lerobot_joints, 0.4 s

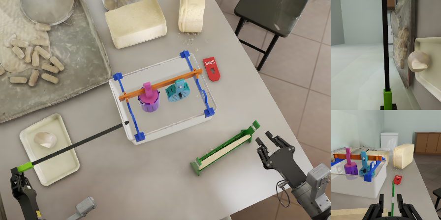R joints -71 41 8 -119 28 -40 -8, 277 -294 129, 98 18 -6, 18 -98 -3, 25. L joints 28 14 -9 -103 72 -2 13, 440 333 113, 100 7 0, 0 -2 -100, 15. Camera 181 27 968, 30 -12 -94, -38 -93 0
{"right_j1.pos": -70.7, "right_j2.pos": 40.5, "right_j3.pos": 7.9, "right_j4.pos": -118.9, "right_j5.pos": 28.3, "right_j6.pos": -39.6, "right_j7.pos": -7.6, "right_grip.pos": 35, "left_j1.pos": 28.0, "left_j2.pos": 14.4, "left_j3.pos": -8.5, "left_j4.pos": -103.0, "left_j5.pos": 72.3, "left_j6.pos": -1.9, "left_j7.pos": 12.7, "left_grip.pos": 21}

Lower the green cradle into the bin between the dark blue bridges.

{"right_j1.pos": -70.7, "right_j2.pos": 40.7, "right_j3.pos": 9.0, "right_j4.pos": -119.8, "right_j5.pos": 27.8, "right_j6.pos": -37.3, "right_j7.pos": -8.7, "right_grip.pos": 37, "left_j1.pos": 28.0, "left_j2.pos": 14.4, "left_j3.pos": -8.5, "left_j4.pos": -103.0, "left_j5.pos": 72.3, "left_j6.pos": -1.9, "left_j7.pos": 12.7, "left_grip.pos": 0}
